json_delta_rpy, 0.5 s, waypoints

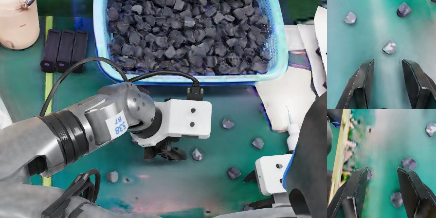R 116 -72 36, -5 55 -83, 100 9 -1, 33. L 192 29 30, -12 -66 -74, -99 16 2, 33. Camera -4 201 718, 34 -19 -92, -6 -98 18

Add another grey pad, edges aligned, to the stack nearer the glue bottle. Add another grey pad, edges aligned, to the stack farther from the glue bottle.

{"right": {"position": {"x": -21.5, "y": -8.8, "z": -4.2}, "rotation": {"roll": 1.8, "pitch": 0.2, "yaw": 4.4}}, "left": {"position": {"x": -0.8, "y": -21.1, "z": -1.0}, "rotation": {"roll": -0.3, "pitch": -0.3, "yaw": -36.5}, "grip": 0.42}}
